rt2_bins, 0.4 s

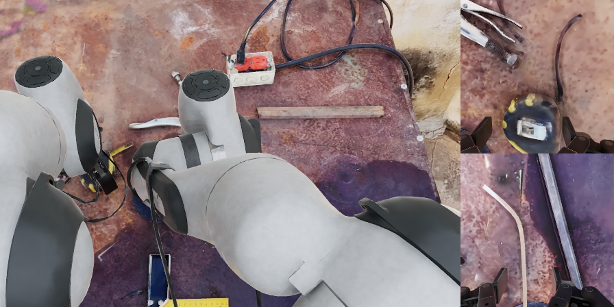R 487 41 22, -3 1 -100, -100 6 3, 59. L 534 271 24, -1 0 -100, 82 58 -1, 86. Camera 72 33 968, 46 -3 -89, -8 -100 0

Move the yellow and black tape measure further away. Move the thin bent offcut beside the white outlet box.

0 128 128 128 128 128 128 88 128 128 128 128 128 128 8
